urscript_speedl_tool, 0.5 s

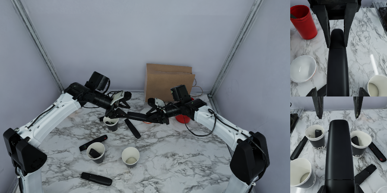R 33 603 431, -90 44 -1, 0 1 100, 32. L -70 564 431, 82 58 -1, -2 1 -100, 50. Camera 853, 2 73 68, 100 -2 0

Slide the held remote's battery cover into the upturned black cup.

speedl(in_tool([0.001, -0.001, -0.001, 0.00, 0.00, 0.00]), a=5) # right
rq_move(255) # right
speedl(in_tool([-0.009, 0.007, 0.023, -0.03, -0.02, -0.02]), a=5) # left
rq_move(120) # left
